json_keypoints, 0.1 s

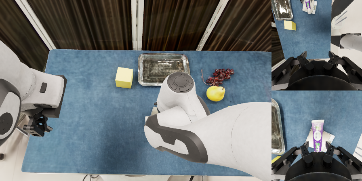R 411 -101 64, 0 0 -100, -99 -14 0, 64. L 333 250 312, 1 -1 -100, -100 2 -1, 85. Camera 183 8 842, 40 1 -92, 4 -100 1
{"right": {"points": [410.5, -101.4, 183.6, 452.8, -95.1, 63.8, 369.4, -107.0, 63.4]}, "left": {"points": [332.2, 250.8, 432.0, 280.9, 251.2, 311.5, 385.8, 249.0, 312.5]}}

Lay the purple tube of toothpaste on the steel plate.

{"right": {"points": [408.4, -101.7, 236.8, 460.3, -93.8, 116.8, 356.4, -108.7, 116.8]}}
